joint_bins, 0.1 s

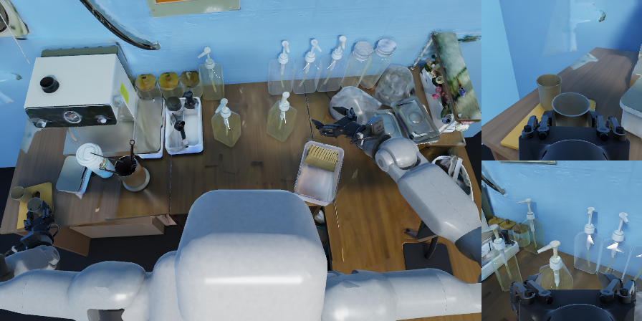R joints 46 4 -92 106 81 -15 -12, 578 -283 317, 72 48 -50, 56 -83 0, 89. L joints 17 -6 88 -73 -122 -47 -2, 331 765 62, 76 51 -40, 55 -83 -1, 51. Camera -15 -36 1276, 40 2 -91, 1 -100 -2

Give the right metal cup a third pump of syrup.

128 128 128 128 128 128 128 255 136 127 120 129 129 128 128 25
